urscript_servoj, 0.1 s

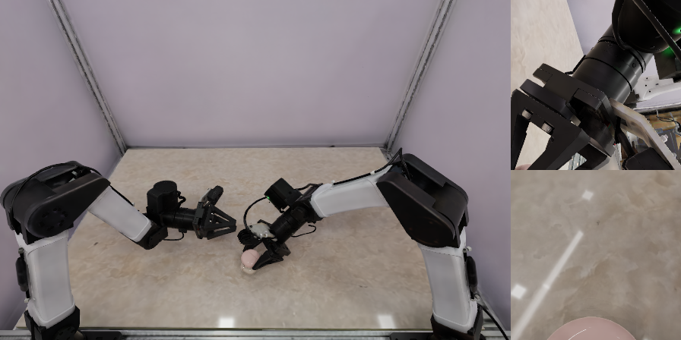R joints 47 120 72 -18 -48 -59, 205 8 42, -36 70 -62, 89 46 1, 49. L joints -32 113 39 62 63 -66, 256 63 116, -10 -99 -9, -23 -7 97, 34. Camera -153 -16 674, 75 2 -67, 1 -100 -2
servoj([0.8246, 2.0871, 1.2565, -0.3158, -0.8302, -1.0344]) # right
rq_move(113) # right
servoj([-0.5552, 1.9776, 0.6776, 1.0877, 1.0989, -1.1520]) # left
rq_move(158) # left

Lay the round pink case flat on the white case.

servoj([0.8287, 2.0885, 1.2441, -0.3011, -0.8112, -1.0213]) # right
rq_move(236) # right
